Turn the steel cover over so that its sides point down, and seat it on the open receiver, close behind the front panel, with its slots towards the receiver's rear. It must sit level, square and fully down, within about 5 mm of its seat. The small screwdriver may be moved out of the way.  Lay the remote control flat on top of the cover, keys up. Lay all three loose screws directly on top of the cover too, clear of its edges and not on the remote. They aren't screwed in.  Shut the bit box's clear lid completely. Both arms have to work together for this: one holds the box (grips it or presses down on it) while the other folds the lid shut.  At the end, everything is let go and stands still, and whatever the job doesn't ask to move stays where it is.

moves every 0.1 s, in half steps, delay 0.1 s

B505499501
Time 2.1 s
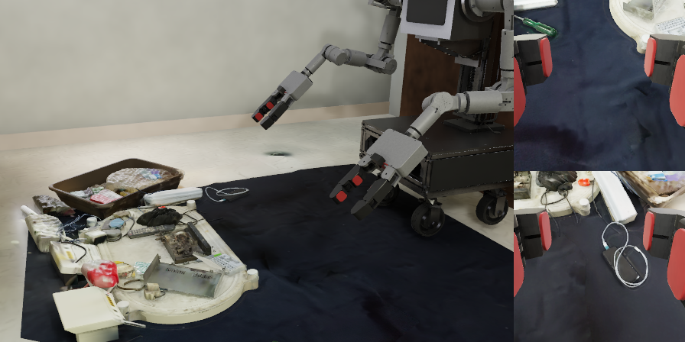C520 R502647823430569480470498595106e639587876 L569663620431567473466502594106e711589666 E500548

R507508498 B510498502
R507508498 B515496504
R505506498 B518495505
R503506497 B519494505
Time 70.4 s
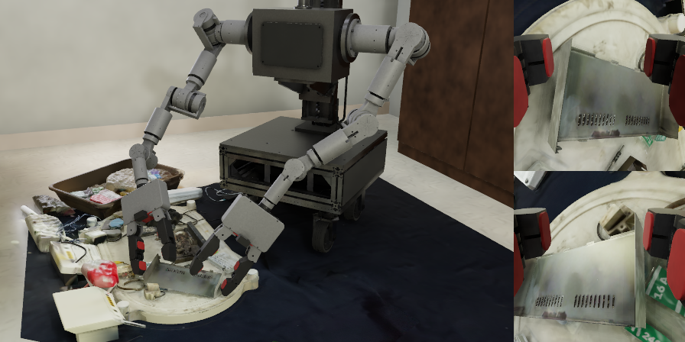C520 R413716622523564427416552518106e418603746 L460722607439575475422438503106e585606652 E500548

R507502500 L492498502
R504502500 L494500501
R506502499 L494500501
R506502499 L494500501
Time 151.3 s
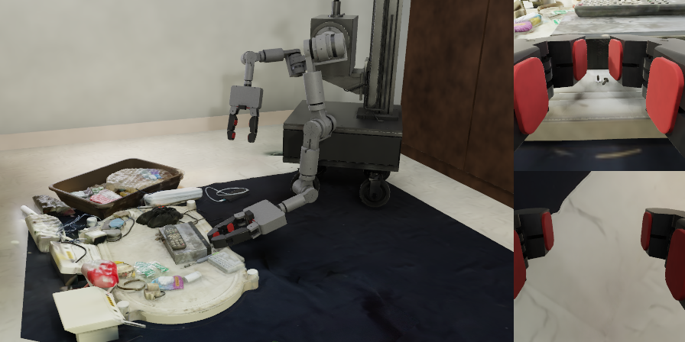C520 R477697924487595473409499541106e552594982 L456731688412524459459508591045e555635743 E500548

hold
hold
L500500500501500502506
L500500500501500502506
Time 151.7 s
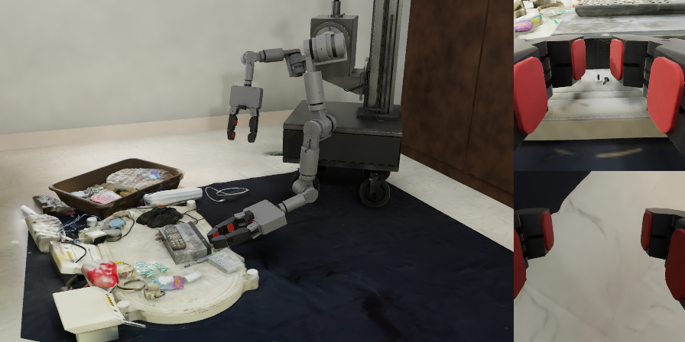C520 R477697924487595473409499541106e552594982 L456731688412524459459508591045e555635743 E500548

hold
hold
hold
L500502500500500500506
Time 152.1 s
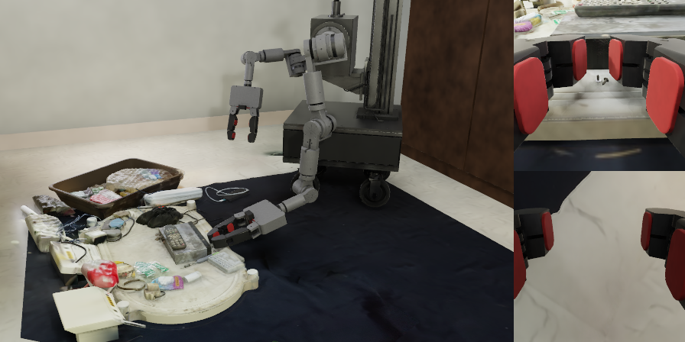C520 R477697924487595473409499541106e552594982 L456731688412524459459508591044e555635743 E500548

hold
hold
hold
L498500501498500501509
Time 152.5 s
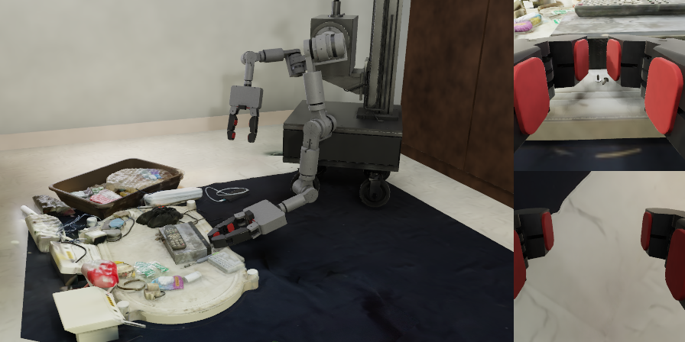C520 R477697924487595473409499541106e552594982 L456731688412524459459508591044e555635743 E500548

hold
hold
hold
L500502500501500502509
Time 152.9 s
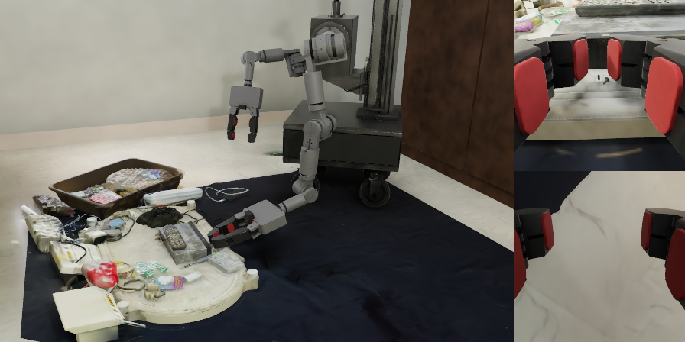C520 R477697924487595473409499541106e552594982 L456731688412524458459508591044e555635743 E500548

hold
hold
hold
L500500500500500500508
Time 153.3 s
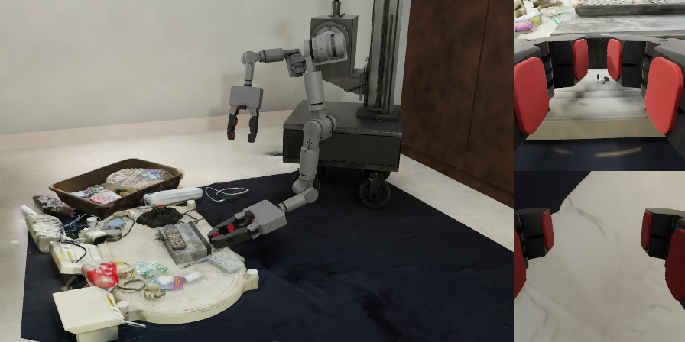C520 R477697924487595473409499541106e552594982 L456731688412524459459508591045e555635743 E500548

hold
hold
L500502500500500500505
L499502498500500500507
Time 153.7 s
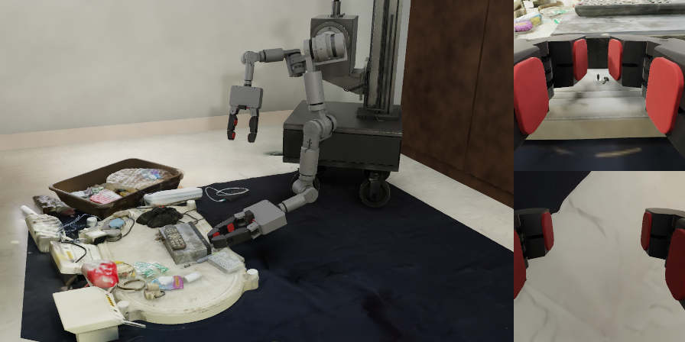C520 R477697924487595473409499541106e552594982 L456731688412524459459508591045e555635743 E500548

hold
hold
L500500500500500500505
L500500500498500501507
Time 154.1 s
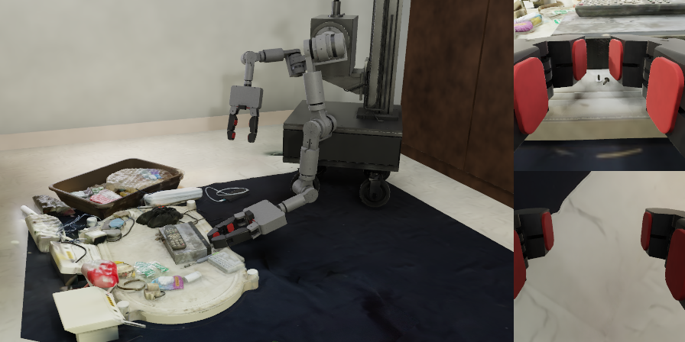C520 R477697924487595473409499541106e552594982 L456731688412524458459508591045e555635743 E500548

hold
hold
L500500500501500502506
L500500500501500502506
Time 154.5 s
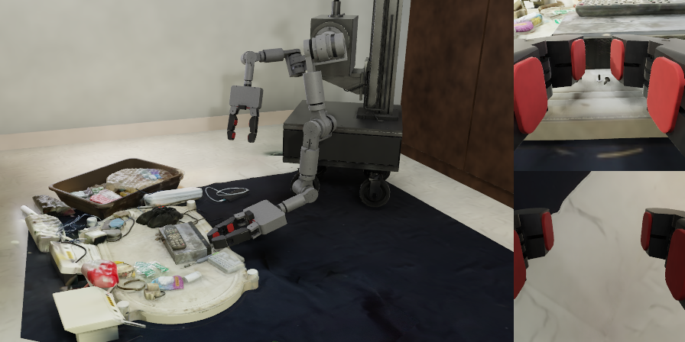C520 R477697924487595473409499541106e552594982 L456731688412524458459508591045e555635743 E500548

hold
hold
L500502500500500500506
L500502500500500500505
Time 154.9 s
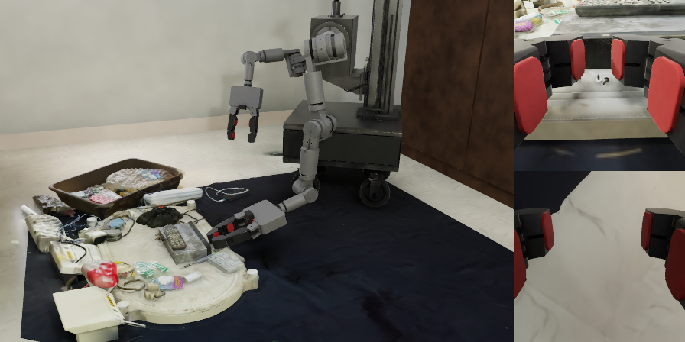C520 R477697924487595473409499541106e552594982 L456731688412524458459508591045e555635743 E500548

hold
hold
L500502500500500500506
L500500500500502500505
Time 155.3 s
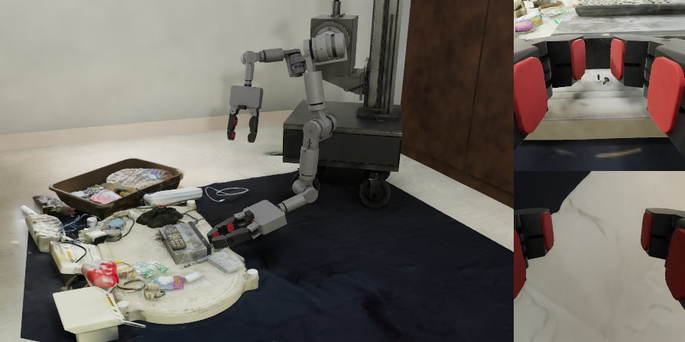C520 R477697924487595473409499541106e552594982 L456731688412524458459508591045e555635743 E500548

hold
hold
L500502500500500500507
L500500500500500500506
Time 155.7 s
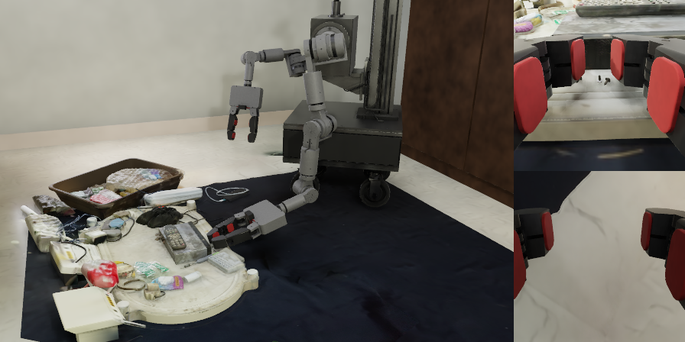C520 R477697924487595473409499541106e552594982 L456731688412524459459508591045e555635742 E500548

hold
hold
L500502500500500500506
hold
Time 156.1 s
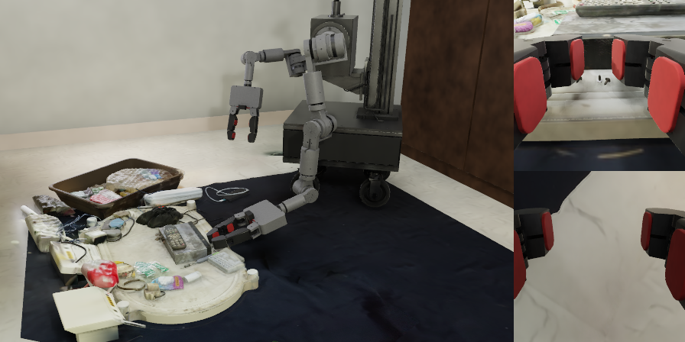C520 R477697924487595473409499541106e552594982 L456731688412524459459508591045e555635742 E500548

hold
hold
L500500500500500500509
hold
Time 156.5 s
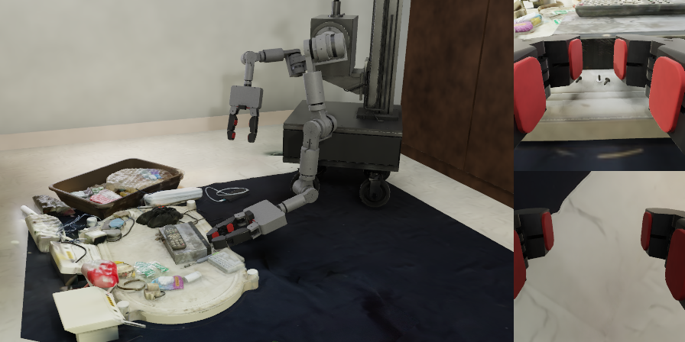C520 R477697924487595473409499541106e552594982 L456731688412524459459508591044e555635742 E500548

hold
hold
L500500500500500500507
hold
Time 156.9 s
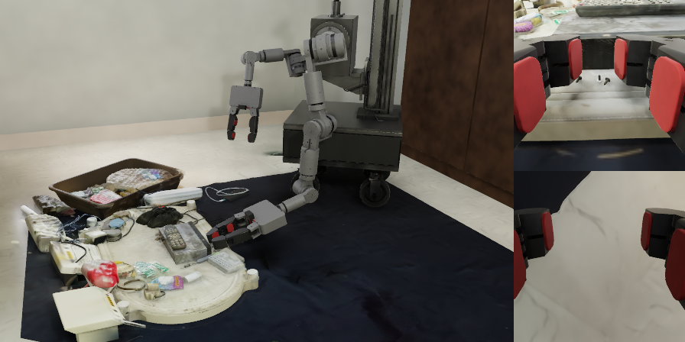C520 R477697924487595473409499541106e552594982 L456731688412524459459508591043e555635742 E500548

hold
L500502500500500500506
L500500500500500500507
hold
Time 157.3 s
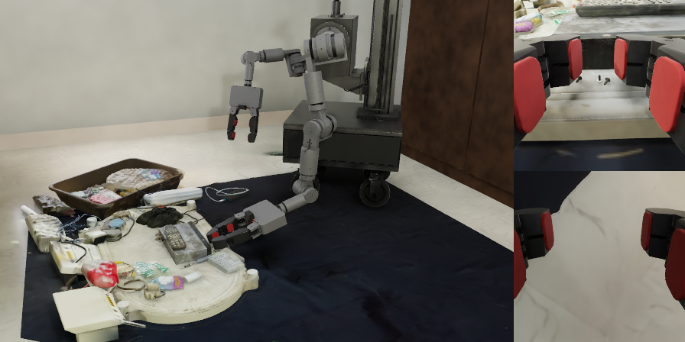C520 R477697924487595473409499541106e552594982 L456731688412524459459508591041e555635742 E500548

hold
L500502500500500500506
hold
hold
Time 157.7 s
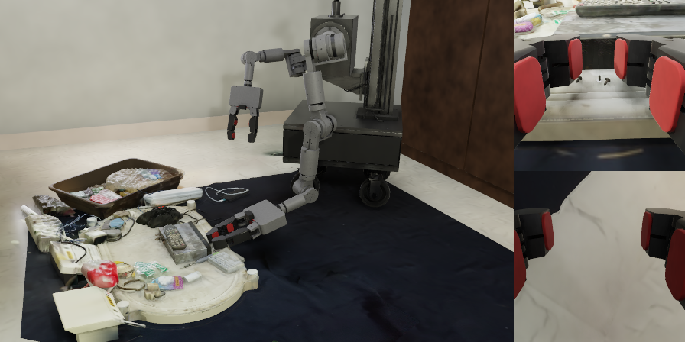C520 R477697924487595473409499541106e552594982 L456731688412524459459508591042e555635742 E500548

hold
L500500500500500500505
L498500501500500500505
hold
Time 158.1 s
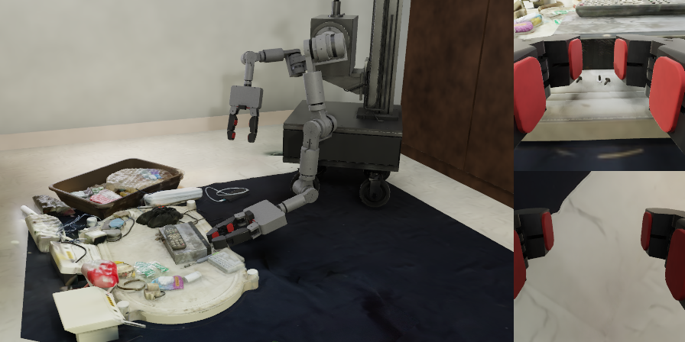C520 R477697924487595473409499541106e552594982 L456731688412524459459508591042e555635742 E500548

hold
L500500500500500500507
L500500500500500500505
hold
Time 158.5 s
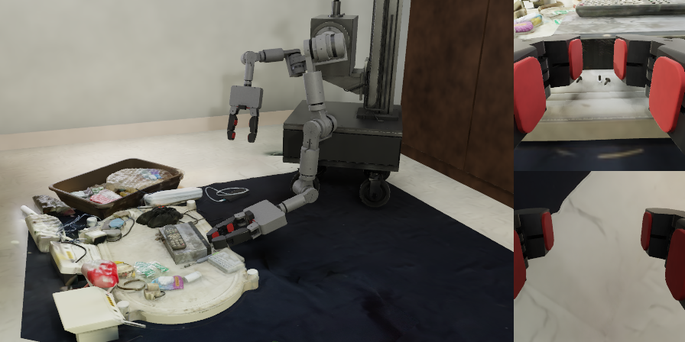C520 R477697924487595473409499541106e552594982 L456731688412524459459508591041e555635742 E500548

hold
L500502500500500500505
L500500500500500500505
hold
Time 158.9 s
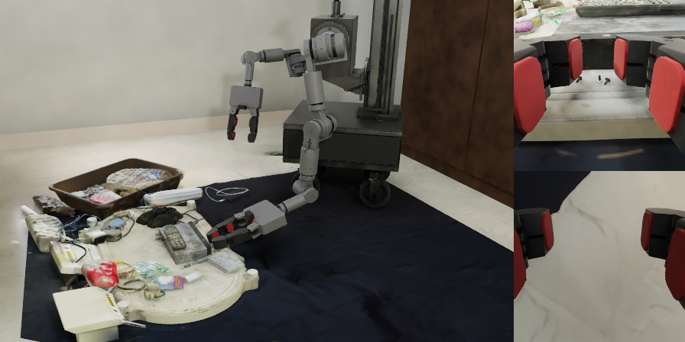C520 R477697924487595473409499541106e552594982 L456731688412524459459508591042e555635742 E500548

hold
L500502500500500500505
L500502500500500500507
hold
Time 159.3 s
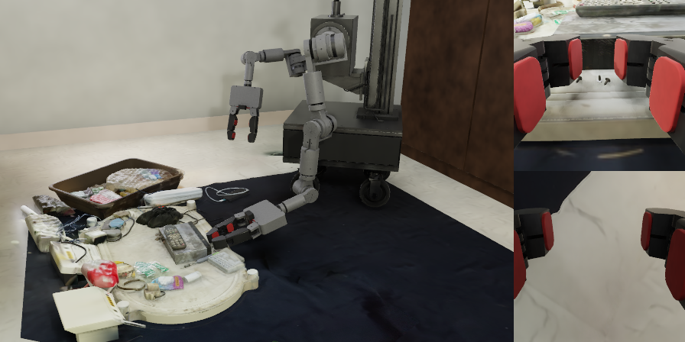C520 R477697924487595473409499541106e552594982 L456731688412524459459508591043e555635742 E500548

hold
L500500500500500500505
L500500500500500500507
hold
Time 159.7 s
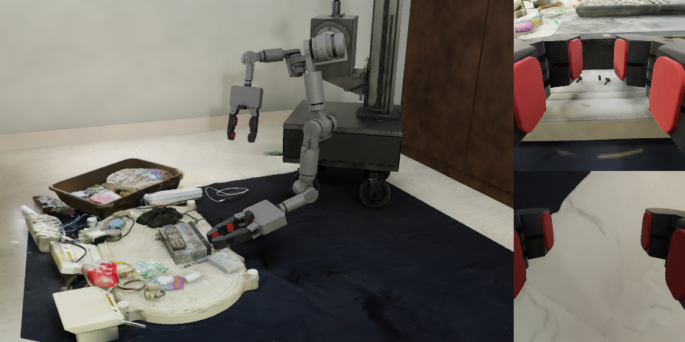C520 R477697924487595473409499541106e552594982 L456731688412524459459508591044e555635742 E500548

hold
hold
L500500500500500500506
hold
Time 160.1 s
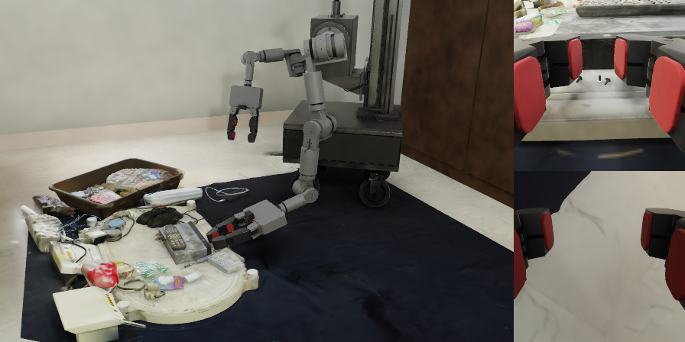C520 R477697924487595473409499541106e552594982 L456731688412524459459508591043e555635742 E500548

hold
L500500500500500500505
L498502499500500500507
L496504499
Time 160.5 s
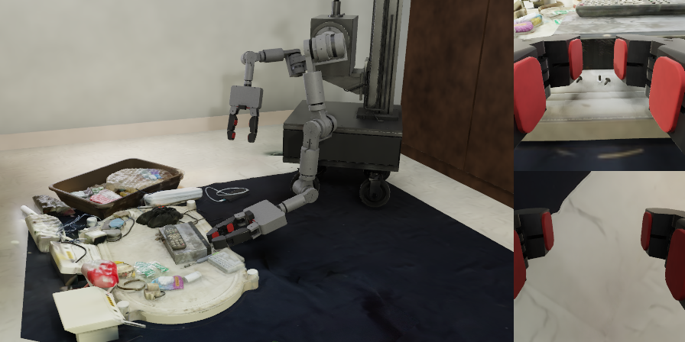C520 R477697924487595473409499541106e552594982 L456731688412524459459508591043e555635742 E500548

L498504499
L499504498500500500505
L500504500500500500507
L500506500
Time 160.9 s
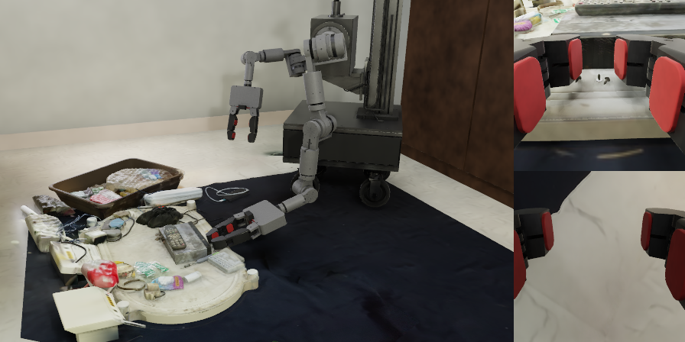C520 R477697924487595473409499541106e551594982 L456731688412525459459508591042e555635742 E500548

L499506498
L499504498499500502507
hold
hold
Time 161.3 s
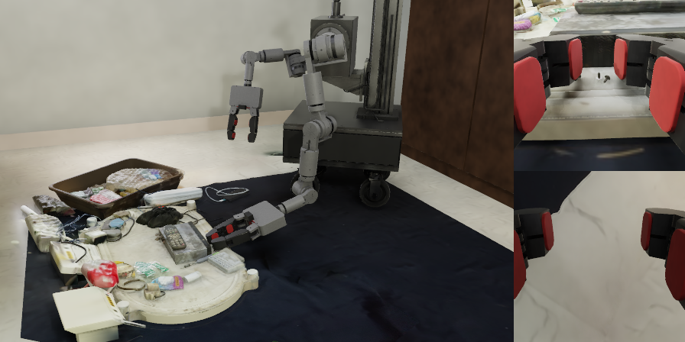C520 R477698924487595473409499541106e551594983 L455732688412524459459508591040e554636742 E500548

hold
L500500500500500500506
hold
hold
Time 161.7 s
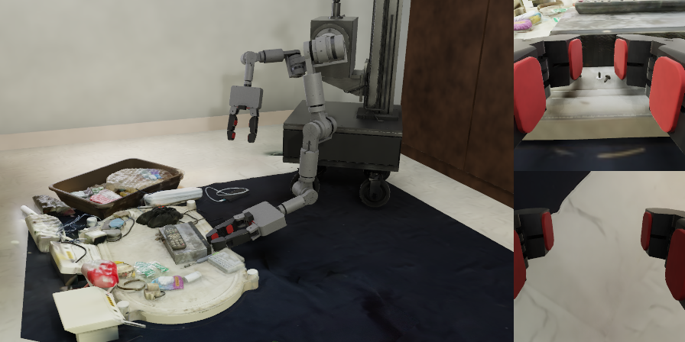C520 R477698924487595473409499541106e551595983 L455732688412524459459508591040e555637742 E500548

hold
L500500500500500500505
hold
hold
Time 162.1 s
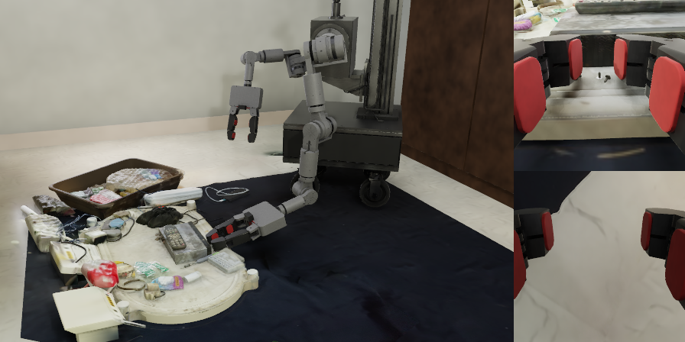C520 R477697924487595473409499541106e551595983 L455732688412524459459508591041e555637742 E500548

hold
L500500500500500500506
L500500500500500500506
hold
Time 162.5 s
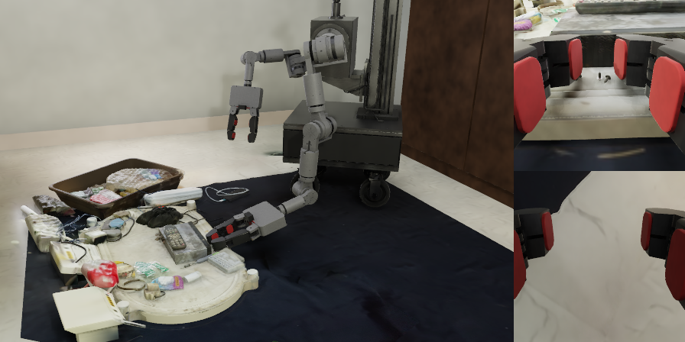C520 R477697924487595473409499541106e551595983 L455732688412524459459508591040e555637742 E500548

hold
L500502500500500500507
hold
hold
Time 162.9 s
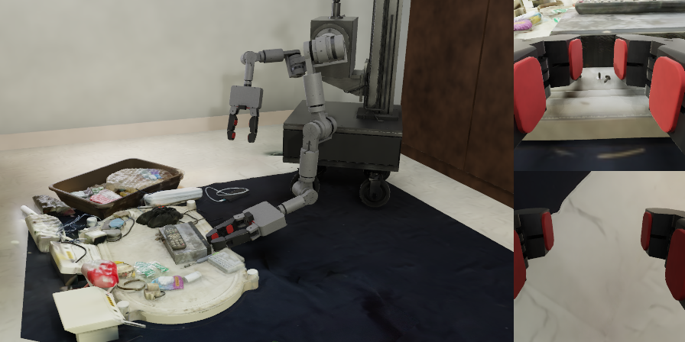C520 R477697924487595473409499541106e551595983 L455732688412524459459508591039e555637742 E500548

hold
L500500500500500500506
L500500500500500500505
hold
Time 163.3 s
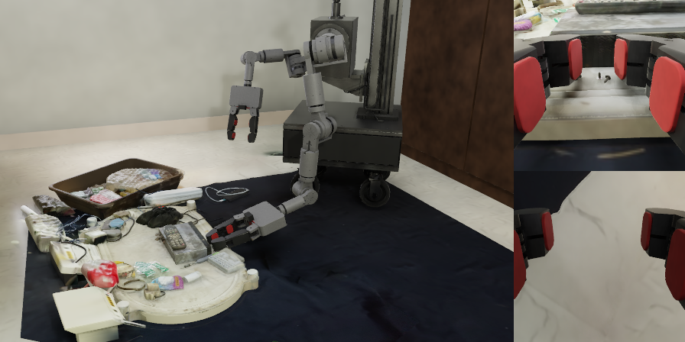C520 R477697924487595473409499541106e551595983 L455732688412524459459508591042e555637742 E500548

hold
L500500500500500500505
L500500500500500500505
hold
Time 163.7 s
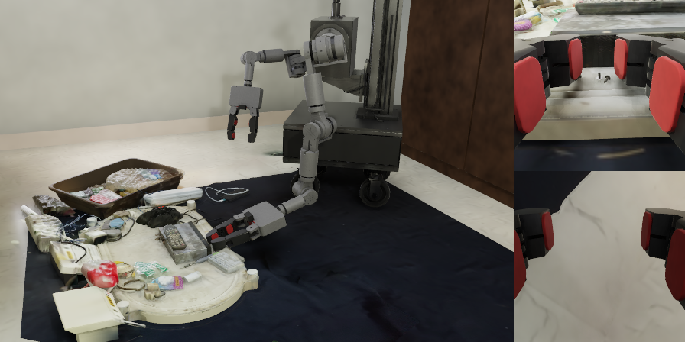C520 R477697924487595473409499541106e551595983 L455732688412524459459508591042e555637742 E500548

hold
L500502500500500500506
L500502500500500500507
hold
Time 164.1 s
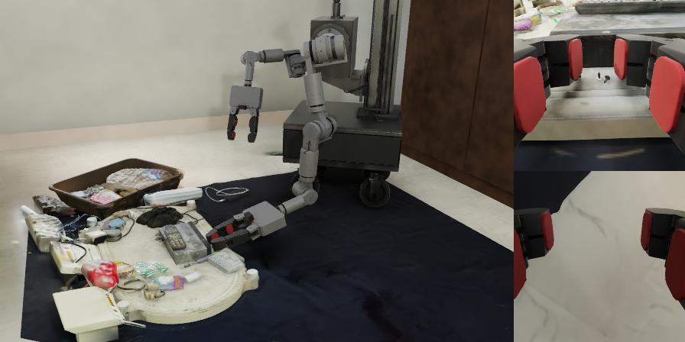C520 R477697924487595473409499541106e551595983 L455732688412524459459508591042e555637742 E500548

hold
L500500500500500500505
L500500500500500500506
hold
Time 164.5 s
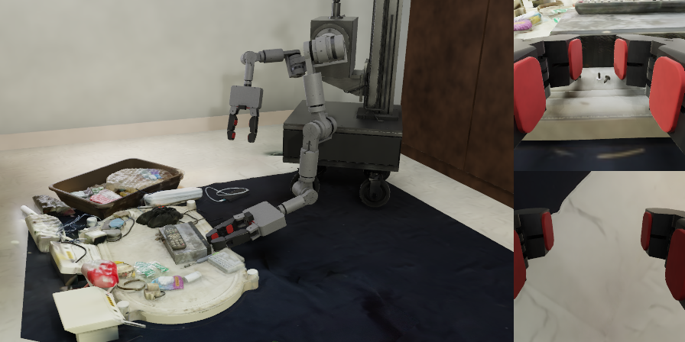C520 R477697924487595473409499541106e551595983 L455732688412524459459508591043e555637742 E500548

hold
hold
L500500500500500500508
hold
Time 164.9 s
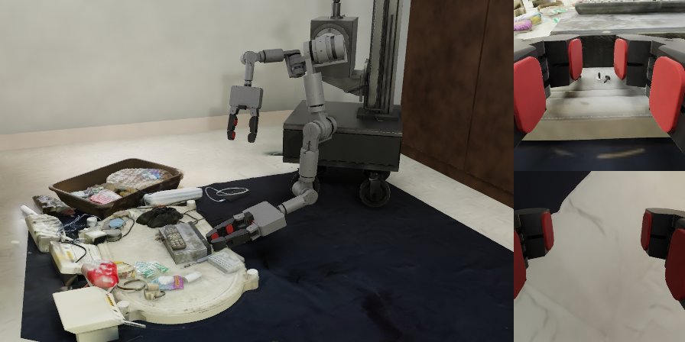C520 R477697924487595473409499541106e551595983 L455732688412524459459508591043e555637742 E500548

hold
L500502500500500500506
L500500500500500500506
hold
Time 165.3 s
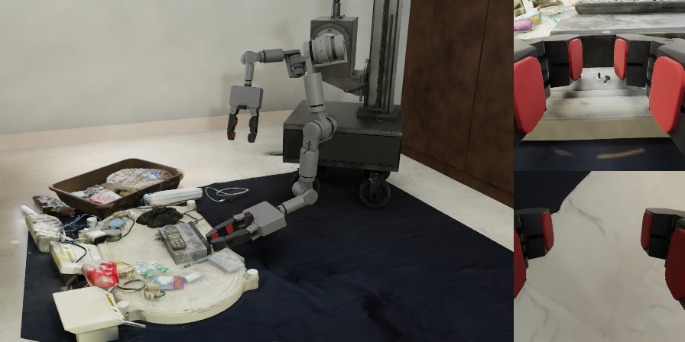C520 R477697924487595473409499541106e551595983 L455732688412524459459508591042e555637742 E500548

hold
L500502500500500500507
L500502500500500500505
hold
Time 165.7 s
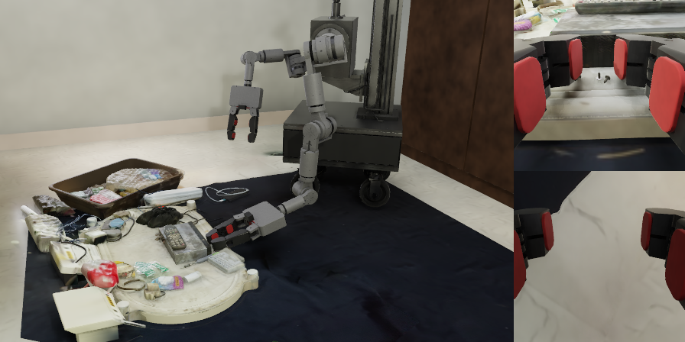C520 R477697924487595473409499541106e551595983 L455732688412524459459508591041e555637742 E500548

hold
L500500500500500500506
hold
hold
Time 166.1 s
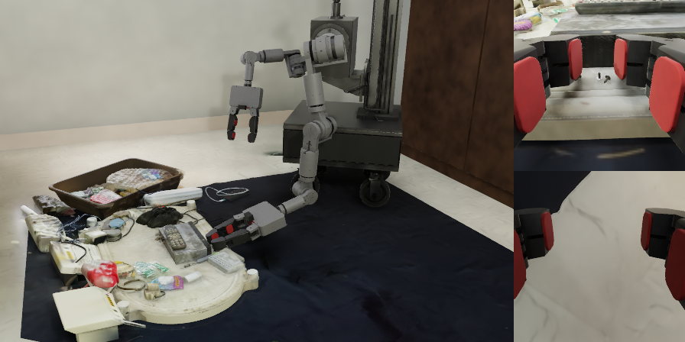C520 R477697924487595473409499541106e551595983 L455732688412524459459508591041e555637742 E500548

hold
L500500500500500500507
hold
hold
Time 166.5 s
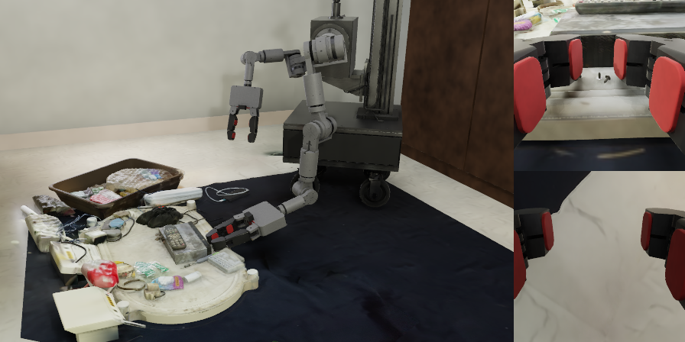C520 R477697924487595473409499541106e551595983 L455732688412524459459508591036e555637742 E500548

hold
L500502500500500500508
hold
hold
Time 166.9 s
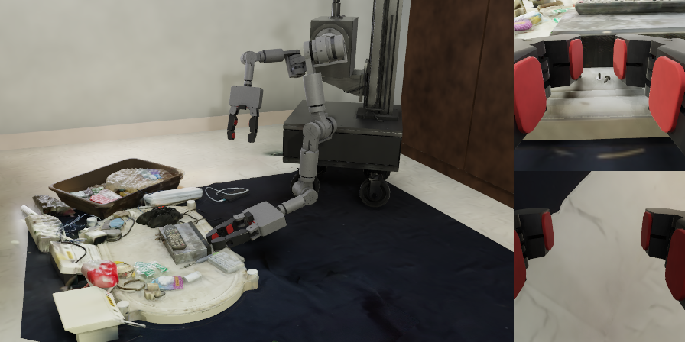C520 R477697924487595473409499541106e551595983 L455732688412524459459508591033e555637742 E500548

L500500500500500500505
L498502501500500500506
L496504501
L496504501
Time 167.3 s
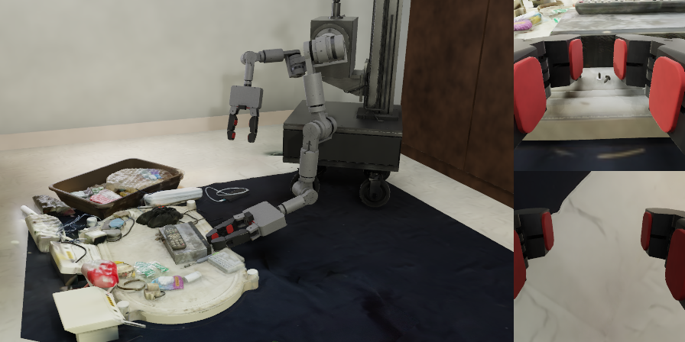C520 R477697924487595473409499541106e551595983 L455732688412524459459508591034e555637742 E500548

L498504501
L500504500500500500506
hold
hold
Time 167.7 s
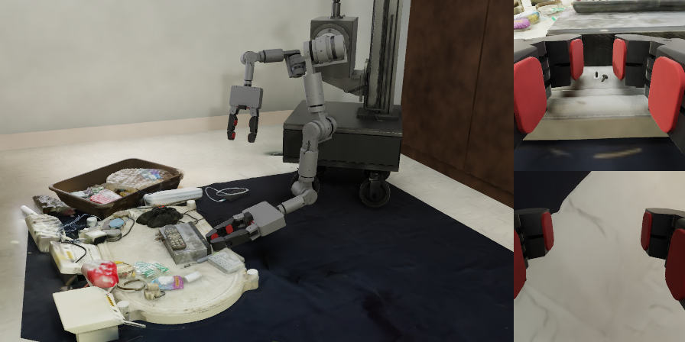C520 R477697924487595473409499541106e551595983 L455733688412524459460508591031e554637742 E500548

L500500500500500500507
L500500500501500502506
hold
hold
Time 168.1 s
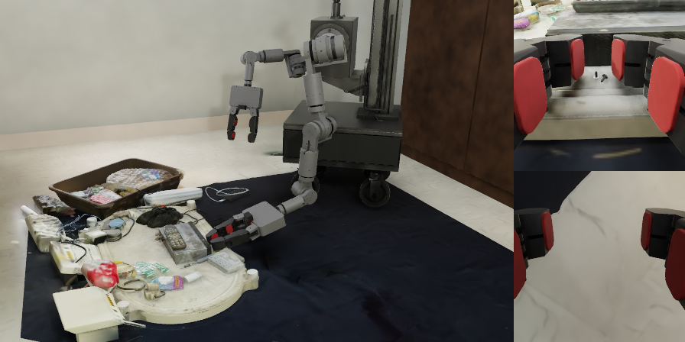C520 R477697924487595473409499541106e551595983 L455733688412524459460507591030e554637742 E500548

L500502500498500501506
hold
hold
hold
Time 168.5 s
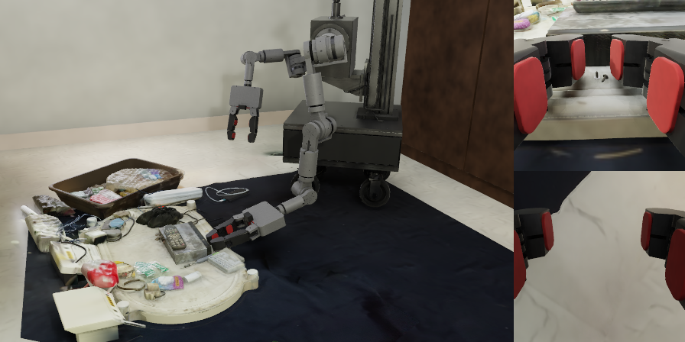C520 R477697924487595473409499541106e551595983 L455733688412524459460508591030e554637742 E500548

L500502500501500502509
hold
hold
hold
